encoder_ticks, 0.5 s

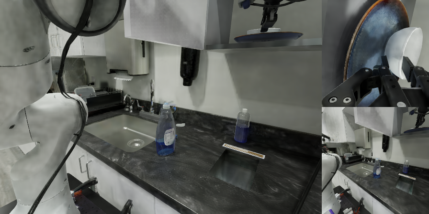R joints 73 -37 -91 -81 -1 127 43, 612 -409 689, 81 16 -57, 55 12 82, 29. Camera -118 -450 558, 80 53 -27, 56 -83 1
2875,1629,1017,1123,2037,3498,2540,29

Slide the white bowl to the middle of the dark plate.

2956,1633,953,1156,2028,3522,2568,29
